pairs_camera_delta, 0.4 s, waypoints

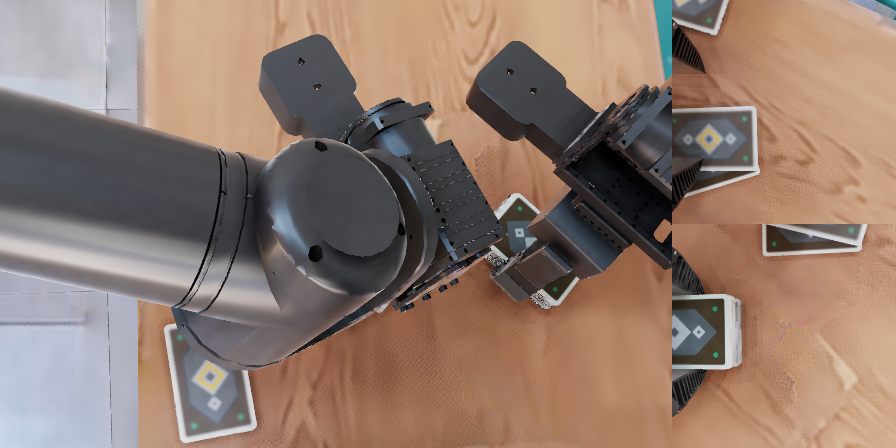R 159 24 739, -20 27 94, 65 -69 33, 53. L -3 45 701, -20 28 94, 86 -42 30, 69. Camera 696, 19 -27 -94

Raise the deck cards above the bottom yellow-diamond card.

R: position x=+0 y=-2 z=+0 rotation rx=+0.3 ry=+0.0 rz=+0.1 grip=-6 | L: position x=+9 y=-11 z=+8 rotation rx=+0.5 ry=-0.6 rz=-1.8 grip=+1
